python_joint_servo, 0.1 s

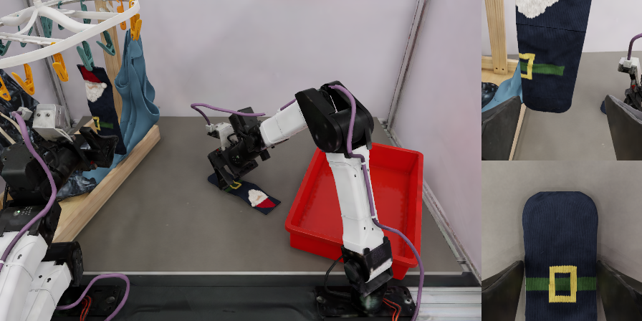R joints 34 116 72 -5 -9 -12, 393 -15 18, 44 50 -75, 75 -66 -1, 68. L joints 5 6 16 3 19 -12, 229 263 267, 95 -24 20, -27 -95 13, 79. Camera -462 -50 712, 81 0 -59, 0 -100 0
right.servo_j([0.590, 2.030, 1.260, -0.087, -0.153, -0.204])
right.gripper.move(0.068)
left.servo_j([0.082, 0.098, 0.277, 0.050, 0.330, -0.204])
left.gripper.move(0.079)

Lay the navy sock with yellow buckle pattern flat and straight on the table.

right.servo_j([0.588, 2.022, 1.258, -0.076, -0.159, -0.208])
right.gripper.move(0.060)
left.gripper.move(0.078)
